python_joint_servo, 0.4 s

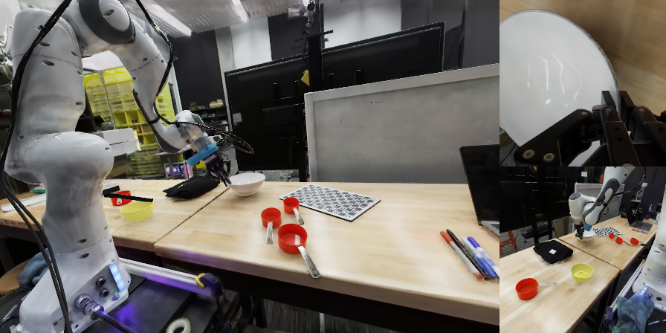R joints 2 11 -6 -134 -45 146 18, 534 -99 63, 11 -42 -90, -24 87 -43, 12. Camera -275 -558 339, 90 38 -23, 36 -92 -13
arm.servo_j([0.027, 0.198, -0.107, -2.338, -0.789, 2.548, 0.311])
arm.gripper.move(0.012)

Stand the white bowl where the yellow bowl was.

arm.servo_j([0.026, 0.187, -0.104, -2.332, -0.777, 2.539, 0.296])
arm.gripper.move(0.000)
